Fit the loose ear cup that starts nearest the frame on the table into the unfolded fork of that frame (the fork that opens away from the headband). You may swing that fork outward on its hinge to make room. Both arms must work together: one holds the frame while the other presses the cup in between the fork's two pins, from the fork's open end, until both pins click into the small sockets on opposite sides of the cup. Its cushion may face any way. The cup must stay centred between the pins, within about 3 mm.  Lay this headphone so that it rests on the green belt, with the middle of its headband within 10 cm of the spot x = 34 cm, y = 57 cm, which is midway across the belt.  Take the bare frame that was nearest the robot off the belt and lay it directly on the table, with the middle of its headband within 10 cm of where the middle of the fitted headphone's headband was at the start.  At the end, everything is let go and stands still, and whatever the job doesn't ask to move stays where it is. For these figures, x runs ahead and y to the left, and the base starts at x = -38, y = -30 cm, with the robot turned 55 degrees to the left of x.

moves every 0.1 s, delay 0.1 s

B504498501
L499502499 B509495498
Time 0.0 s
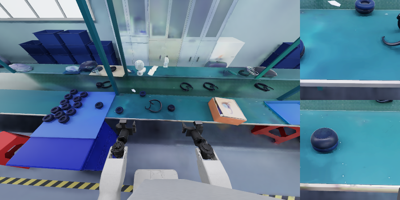C548 R575651327498536593600501501090e571641167 L458649328502534594600501498090e461642169 E500549

L499502499 B513493497
L499502499 B516491496
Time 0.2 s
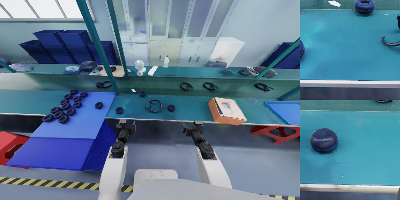C548 R575651327498536593600501501090e572641168 L458649329502534594600501498090e461642169 E500549

B517490496
B518490495
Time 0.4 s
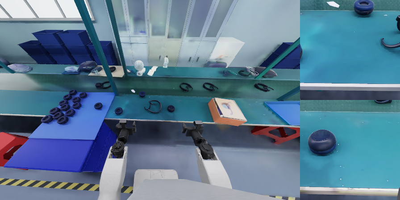C548 R575651327498536593600501501090e572641168 L458649329502534594600501498090e461642169 E500549

B518490495
B518490495
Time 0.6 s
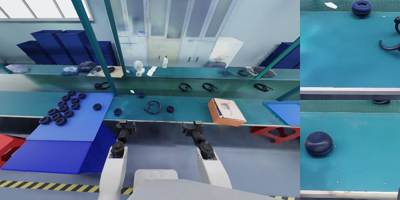C549 R578656326499536593600501500090e572646167 L460654329503534594600501497090e461647170 E500549

B517489495
B517489495
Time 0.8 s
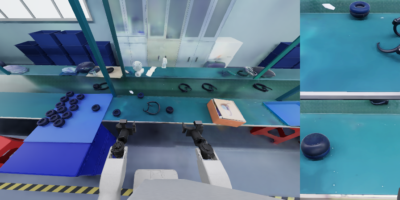C550 R576655323499536593600501500090e570644164 L458653326503534594600501497090e460645167 E500549

B517489495
B517490495
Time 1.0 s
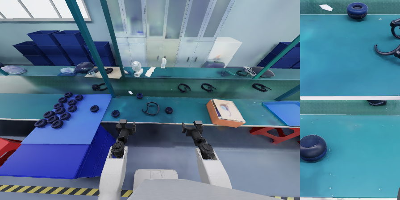C549 R576653325499536593600501500090e570642166 L458651328503534594600501497090e459643169 E500549

B518490495
B518490495
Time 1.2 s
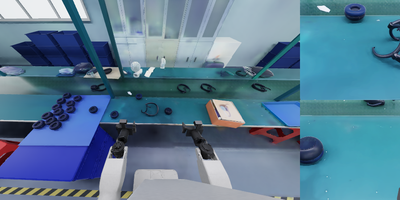C550 R577653325499536593600501501090e572642166 L459651328503534594600501497090e461643168 E500549

B518490496
B518489495
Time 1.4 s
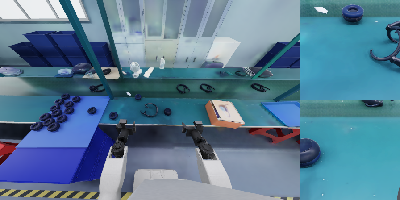C550 R578658327499536593600501501090e573648168 L461656330502534594600501497090e463648170 E500549

B517489495
B517489495
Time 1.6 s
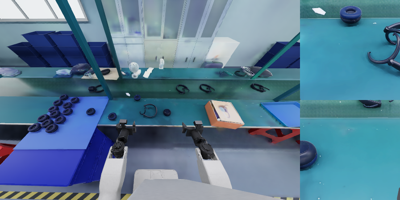C549 R579659322500536593600501499090e572648163 L462657326504534594600501496090e461649167 E500549

B517489495
B518490495
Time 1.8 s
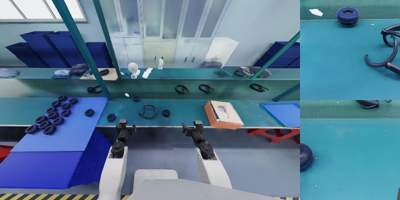C549 R575654324499536593600501500090e569644165 L457652327503534594600501497090e459645168 E500549

B518490496
B518490496
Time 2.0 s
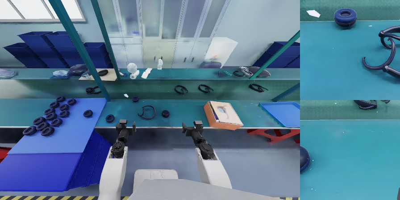C549 R576657323498536593600501501090e572646163 L459655324502534594600501498090e462647165 E500549

B518490495
B517489495
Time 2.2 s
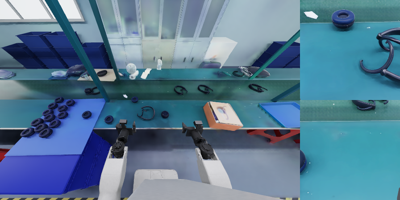C549 R574656325499536593600501500090e568645165 L456654328503534594600501497090e458646168 E500549

B517489495
B517489495
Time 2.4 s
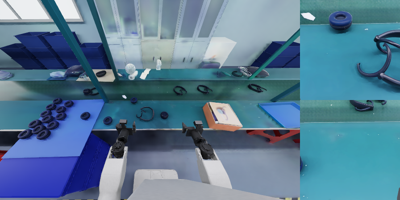C549 R580657323500536593600501500090e574647164 L463655327503534594600501496090e463647167 E500549

B518490495
B518490495
